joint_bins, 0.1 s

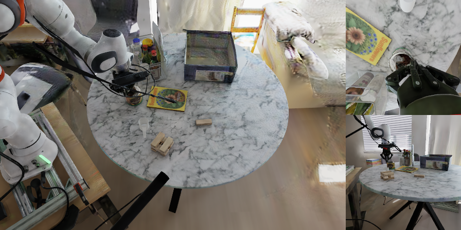R joints -14 8 17 -147 -5 155 -71, 444 28 65, -1 -1 -100, -98 22 1, 9. Camera 131 -729 942, 38 47 -80, 78 -63 0

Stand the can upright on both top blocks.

128 127 128 127 128 128 127 0
